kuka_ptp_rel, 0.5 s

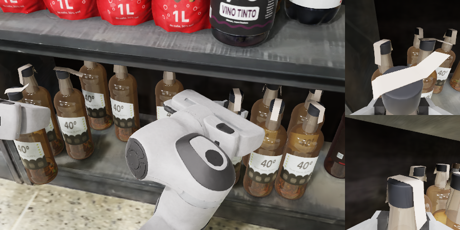R joints -71 -78 93 -131 7 170 122, 583 -51 225, 84 -50 -22, -51 -86 1, 29. L joints -40 -19 65 -161 26 207 50, 483 397 233, 85 -3 -52, -4 -100 0, 29. Camera -23 -55 719, 74 17 -65, 22 -97 0

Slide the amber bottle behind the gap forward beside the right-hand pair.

R: PTP_REL {A1 -0.07, A2 -0.41, A3 0.42, A4 -0.04, A5 0.41, A6 0.15, A7 0.16}
R: GRIP(0.0)
L: GRIP(0.0)
